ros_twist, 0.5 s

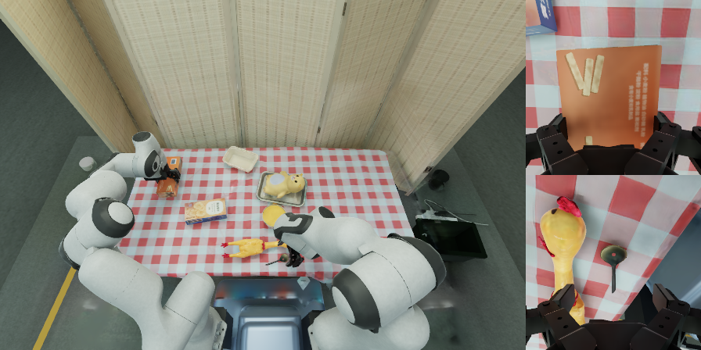R 270 -63 72, -16 39 -91, -93 -37 0, 85. L 602 504 91, -1 -2 -100, -8 100 -2, 77. Camera -83 10 1198, 56 2 -83, 4 -100 0

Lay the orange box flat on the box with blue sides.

right_twist: {linear: {x: 0.000, y: 0.000, z: 0.000}, angular: {x: 0.00, y: 0.00, z: 0.00}}
right_gripper: {position: 0.085}
left_twist: {linear: {x: -0.049, y: -0.102, z: 0.025}, angular: {x: -0.01, y: 0.00, z: 0.71}}
left_gripper: {position: 0.037}
